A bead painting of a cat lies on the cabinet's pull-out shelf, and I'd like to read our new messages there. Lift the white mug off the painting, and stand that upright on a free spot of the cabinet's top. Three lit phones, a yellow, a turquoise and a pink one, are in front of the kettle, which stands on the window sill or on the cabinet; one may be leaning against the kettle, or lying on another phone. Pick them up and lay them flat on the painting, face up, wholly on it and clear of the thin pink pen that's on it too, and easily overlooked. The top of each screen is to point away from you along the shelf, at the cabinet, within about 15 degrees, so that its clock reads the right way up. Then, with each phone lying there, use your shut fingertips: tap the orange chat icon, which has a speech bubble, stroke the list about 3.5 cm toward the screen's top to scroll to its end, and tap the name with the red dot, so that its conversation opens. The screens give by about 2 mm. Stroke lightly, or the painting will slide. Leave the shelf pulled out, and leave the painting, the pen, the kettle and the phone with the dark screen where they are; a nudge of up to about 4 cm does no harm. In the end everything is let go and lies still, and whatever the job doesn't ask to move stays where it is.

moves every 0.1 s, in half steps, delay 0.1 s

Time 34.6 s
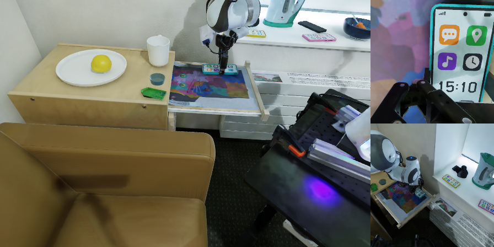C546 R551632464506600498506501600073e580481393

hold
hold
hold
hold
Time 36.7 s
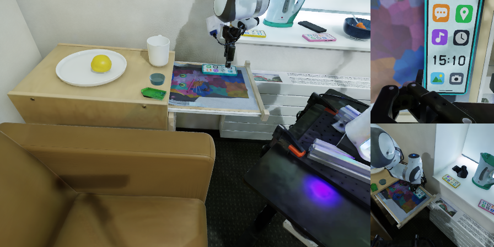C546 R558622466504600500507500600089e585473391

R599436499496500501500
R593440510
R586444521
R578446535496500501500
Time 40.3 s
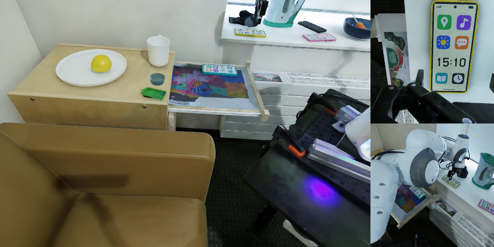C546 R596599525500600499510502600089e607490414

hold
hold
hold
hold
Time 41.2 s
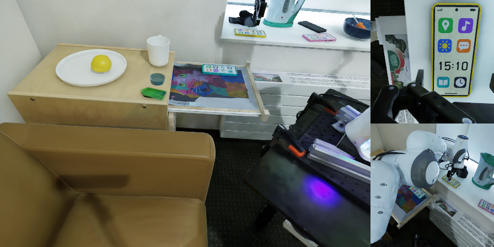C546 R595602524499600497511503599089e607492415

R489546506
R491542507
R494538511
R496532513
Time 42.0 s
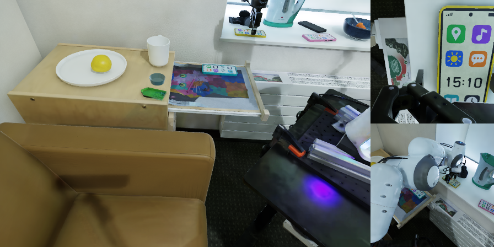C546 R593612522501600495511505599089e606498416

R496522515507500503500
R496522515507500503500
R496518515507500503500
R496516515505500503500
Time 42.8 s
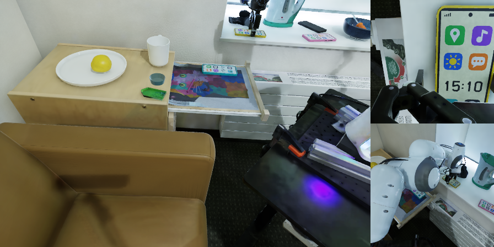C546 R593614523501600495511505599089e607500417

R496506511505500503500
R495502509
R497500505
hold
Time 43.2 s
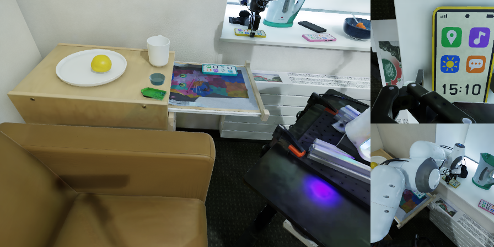C546 R593615524500600497511503599089e607501417

hold
hold
hold
hold
R500498498500498500460
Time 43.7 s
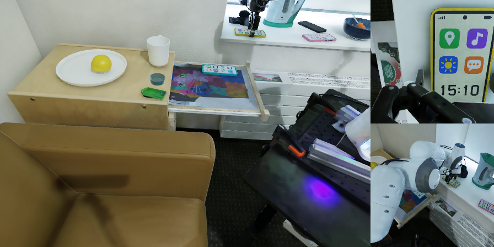C546 R592615525499600497512503599089e607501417

R498498498500498500460
R498498498500498500460
R499502494498498500460
R499504492498498500460
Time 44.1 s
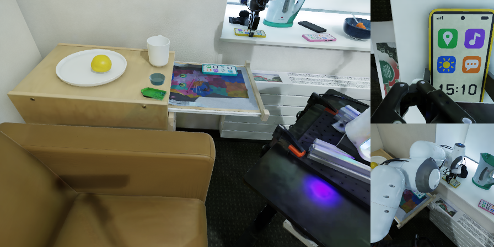C546 R592615525499600498512502599073e607501417

R499504492498498500460
R501476494498500500460
R501448494
R501420494
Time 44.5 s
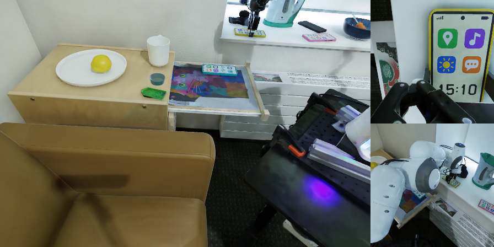C546 R592615525499600498511502599073e607500417

R503396493
R504410487
R509432482
R513460480495500497490
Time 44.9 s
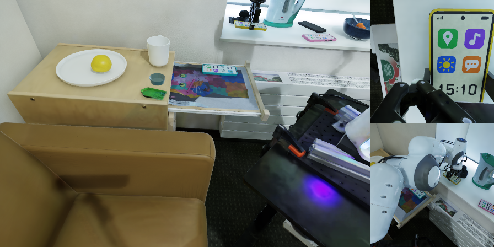C546 R591605527497600499511501599073e607497416

R513478478495500495490
R513482480495500495490
R511480482495500495490
R510478486
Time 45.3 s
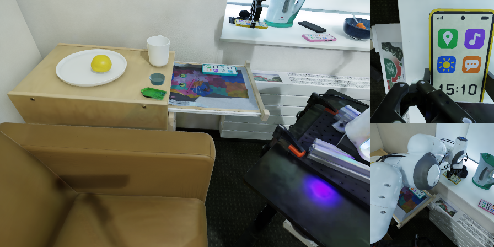C546 R591604526497600498511502599073e607494416

R507480491
R505488495
R504496497
hold
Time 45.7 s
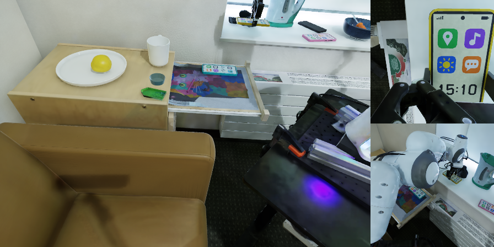C546 R592601525499600497511503599073e607492415

R500506500
R500504502
R499504504
R499502504
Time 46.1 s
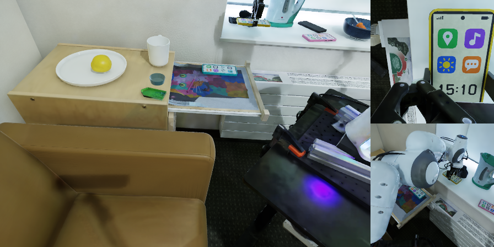C546 R593601524499600496511504599073e607491415

R499502504
R499502504
R499502504
R499502504
R491498479
R485496452
R476498425
R474498407
R476496394
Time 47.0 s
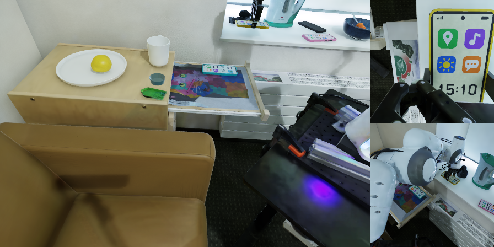C546 R590602519499600496511504599073e605488413

R485494413
R488494411502500502490
R488496409
R483500401
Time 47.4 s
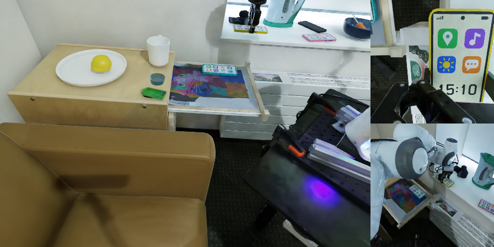C546 R586603507500600496510504599073e602479407

R485498417
R481498416504500501490
R479500414
R474502407
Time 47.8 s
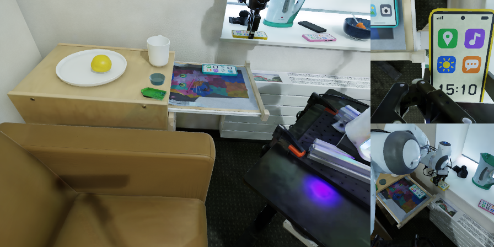C546 R583605496500600496510504599073e600473402

R480498424
R476500423505500503490
R474500421
R469504414
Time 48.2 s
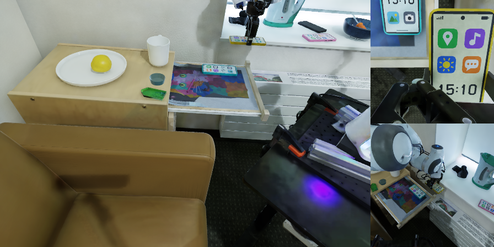C546 R579607484501600496509504600073e598468397

R471500430
R467502428503500504490
R462504427
R457508420
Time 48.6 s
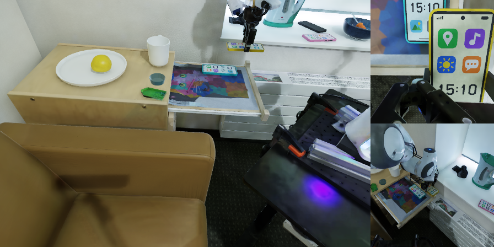C546 R574610474501600496508504600073e596465392

R464504435
R459506433505500505490
R457508434505500505490
R450512427505502505490
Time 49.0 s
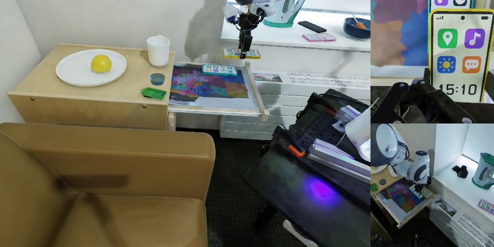C546 R568612464502600497507503600073e593463389

R461508441503502506490
R455512442503502506490
R451514443503502506490
R444518438503502506490
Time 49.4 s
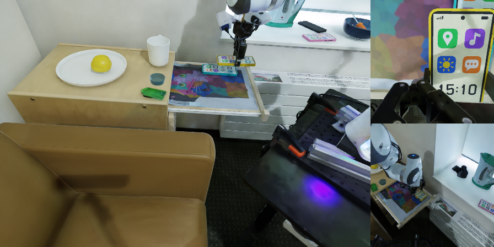C546 R562616454502600497506503600073e590463386

R454516450503502504490
R452524453505502503490
R453532457505504503490
R453540459505504503490
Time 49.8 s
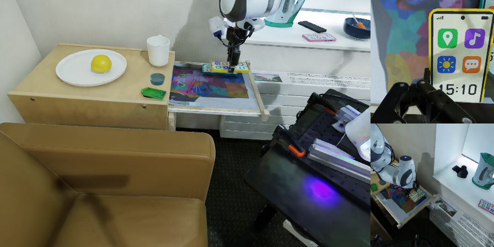C546 R554618445501600497506503600073e587464383

R460538466
R470542478
R480540491
R486540500503502504490
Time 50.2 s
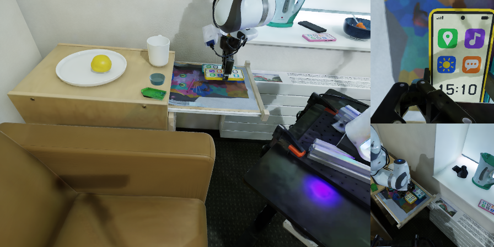C546 R549623439502600497506503600073e583466382

R486534504503502504490
R485530508503502506490
R485528510503502506490
R488528512503502506490
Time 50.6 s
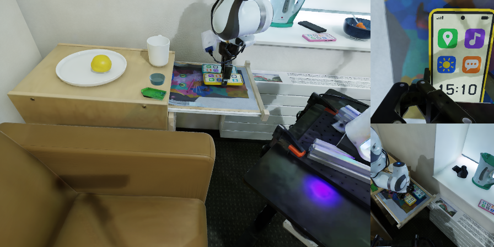C546 R549627437502600497506503600073e581469383

R490528514503502506490
R490528514503502506490
R490522514503502506490
R490516512
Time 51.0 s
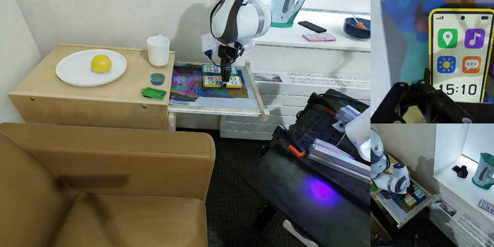C546 R549630437502600498506502600073e580471384

R490510512
R490508512
R490506512
R490506512
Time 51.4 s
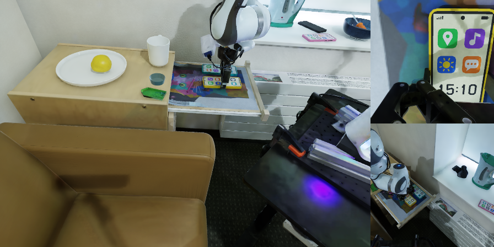C546 R549631438502600498507502600073e580472384

R493506509
R497506507
R499504504
hold
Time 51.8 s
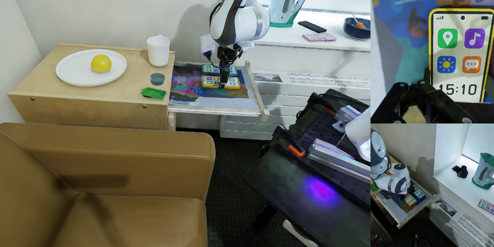C546 R548632439500600499508501600073e580473385

hold
hold
hold
hold
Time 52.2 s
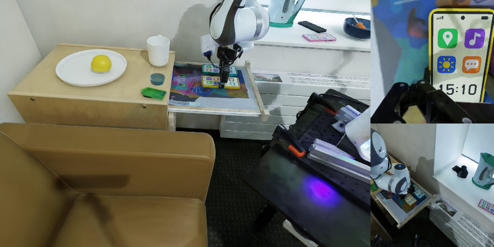C546 R547632439499600499507501600073e580473386

R500498498500500500514
R500496498500500500509
R500496498500500500509
R502496498
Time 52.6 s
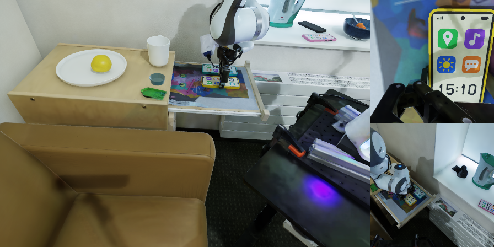C546 R547632439499600499507501600080e580473386

R504468499
R506440501
R530432514500500498507
R560430521497498496507
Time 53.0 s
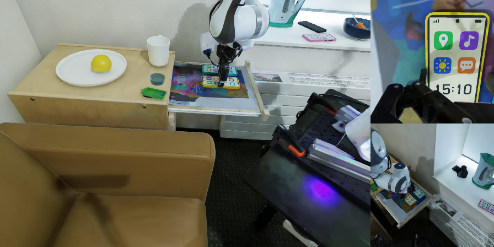C546 R546630441498600500507500600083e581471385

R584438521495498497505
R576454511493498495500
R581462512493498495500
R583464514493496495500
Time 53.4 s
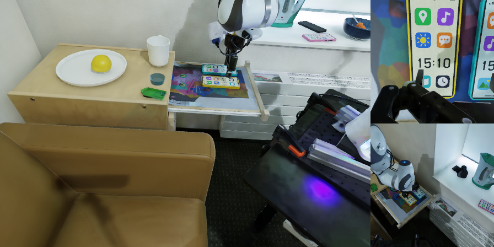C546 R554623447498600501507499600089e586466385

R590464519493494497500
R576468511493494497500
R579468512493496497500
R581466514493494497500
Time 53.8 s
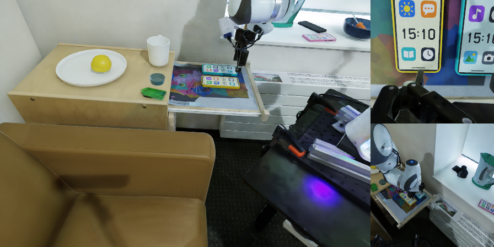C546 R565620453498600502506498600089e591464387

R588466519493494497500
R573470511491496497500
R577470512491496497500
R579470514491494497500
